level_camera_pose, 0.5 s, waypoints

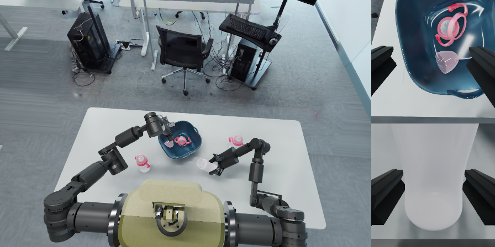R 158 1213 440, -61 78 -10, -2 11 99, 63. L -87 1100 639, 21 92 31, 32 24 -92, 75. Camera 1289, 0 85 53, 100 -1 0
R539803360439578490498511599063 L478775410521592531532524408075

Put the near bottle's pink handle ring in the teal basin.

R539803360439578490498511599023 L476760409521591535531527409077
